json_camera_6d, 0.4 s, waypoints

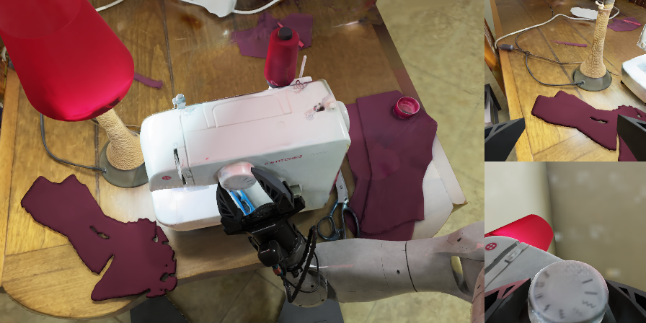R -6 28 600, -51 -73 -46, 86 -37 -35, 61. L -430 152 506, 19 -48 85, 97 20 -10, 90. Camera 796, 0 -42 -91
{"right": {"position": [-0.006, 0.028, 0.600], "rotation": [-0.088, 0.571, -0.816, 0.859, -0.372, -0.353], "gripper": 0.061}, "left": {"position": [-0.430, 0.152, 0.506], "rotation": [0.120, -0.852, -0.509, 0.975, 0.198, -0.103], "gripper": 0.090}}

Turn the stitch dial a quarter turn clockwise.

{"right": {"position": [-0.007, 0.026, 0.599], "rotation": [0.053, 0.520, -0.853, 0.965, -0.247, -0.091], "gripper": 0.045}, "left": {"position": [-0.430, 0.152, 0.506], "rotation": [0.120, -0.852, -0.509, 0.975, 0.198, -0.103], "gripper": 0.090}}
